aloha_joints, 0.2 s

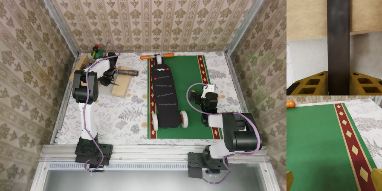R joints 5 89 20 43 5 4, 377 -287 82, 90 -2 -43, -2 -100 -1, 93. L joints -5 126 96 -57 -21 -81, 434 329 39, 8 36 -93, 98 -22 0, 21. Camera -149 -9 938, 48 7 -87, 10 -99 -3
[-0.084, 2.201, 1.677, -0.989, -0.367, -1.416, 0.23, 0.087, 1.545, 0.356, 0.747, 0.094, 0.062, 1.00]

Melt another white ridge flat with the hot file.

[-0.085, 2.202, 1.676, -0.995, -0.365, -1.417, 0.58, 0.087, 1.545, 0.356, 0.747, 0.094, 0.062, 1.00]
